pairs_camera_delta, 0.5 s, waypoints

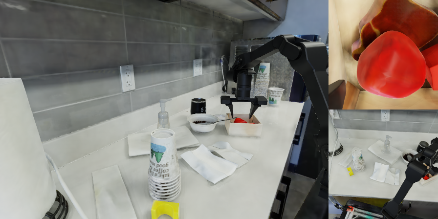R 352 29 789, 5 96 29, 97 3 -25, 70. Camera 367, -4 -95 -31

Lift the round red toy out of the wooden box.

position x=+1 y=+25 z=+9 rotation rx=-0.7 ry=+0.3 rz=+0.7 grip=-35
